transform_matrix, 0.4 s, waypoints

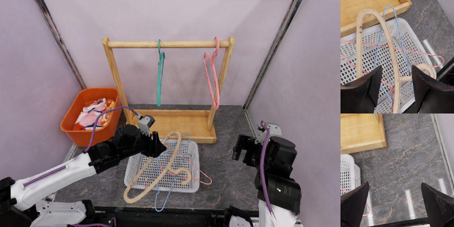R 208 -342 298, 86 -11 -49, -16 -98 -7, 85. L 246 4 256, 62 -64 -45, -53 -77 36, 47. Camera -116 -66 849, 68 4 -73, 4 -100 -2
right matrix: 0.479 -0.161 0.863 0.208 -0.141 -0.984 -0.106 -0.342 0.867 -0.071 -0.494 0.298; gripper: 0.085
left matrix: 0.577 -0.529 0.622 0.246 -0.011 -0.767 -0.642 0.004 0.817 0.364 -0.448 0.256; gripper: 0.047

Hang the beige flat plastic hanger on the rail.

right matrix: 0.478 -0.161 0.863 0.208 -0.141 -0.984 -0.106 -0.342 0.867 -0.071 -0.494 0.298
left matrix: 0.570 -0.498 0.653 0.231 -0.153 -0.845 -0.512 0.058 0.807 0.192 -0.558 0.206; gripper: 0.046
